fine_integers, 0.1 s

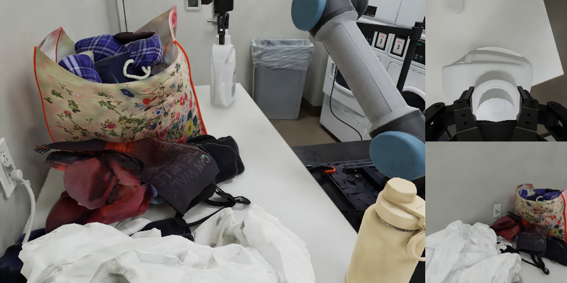R 480 -669 264, 0 0 -100, -26 -97 0, 50. Camera 610 653 551, -6 -87 -50, -100 7 0
48029,-66889,26397,31140,-4064,80,4965

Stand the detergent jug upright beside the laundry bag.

48005,-66896,26398,31141,-4064,76,1732
